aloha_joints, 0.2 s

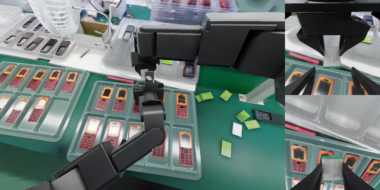R joints -71 6 93 -80 -92 -68 68, 570 15 108, 0 0 -100, 11 -99 0, 34. L joints 9 -1 -57 96 -10 62 -41, 518 7 107, 94 8 -33, 9 -100 1, 64. Torso joints 51. Base. Camera 217 26 529, 50 0 -86, 0 -100 0
[0.165, -0.021, -1.000, 1.679, -0.178, 1.078, -0.712, 0.64, -1.237, 0.111, 1.624, -1.397, -1.613, -1.184, 1.190, 0.34, 0.051, 0.000, 0.000, 0.000]

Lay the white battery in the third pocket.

[0.197, -0.020, -0.980, 1.649, -0.134, 1.062, -0.691, 0.65, -1.247, 0.111, 1.624, -1.397, -1.617, -1.184, 1.190, 0.00, 0.051, 0.000, 0.000, 0.000]
